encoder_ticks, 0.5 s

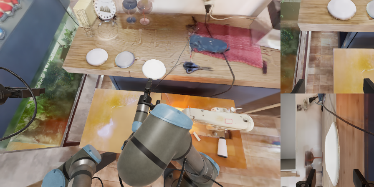R joints -33 -130 -129 64 26 104, 578 -100 176, 98 -15 -13, -13 2 -99, 61. L joints -45 -54 -109 -86 72 40, 375 374 432, 48 0 -88, 3 -100 1, 88. Camera 235 -103 843, 36 8 -93, 10 -99 -5
1675,565,581,2771,2347,3236,61,1539,1430,809,1071,2864,2503,88

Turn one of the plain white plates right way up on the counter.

1601,534,652,2761,2418,3199,33,1539,1430,809,1071,2864,2503,88
